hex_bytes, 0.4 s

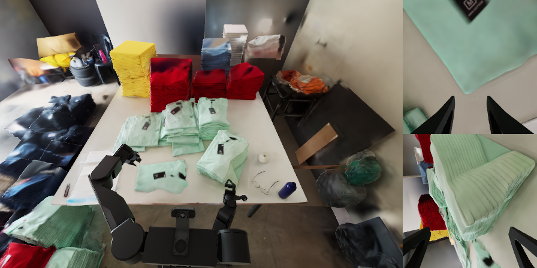R 193 1023 446, 7 37 93, -2 93 -37, 99. L -470 1059 642, 27 96 0, -44 12 -89, 39. Camera 1176, 1 75 66, 100 -1 0

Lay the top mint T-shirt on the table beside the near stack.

done
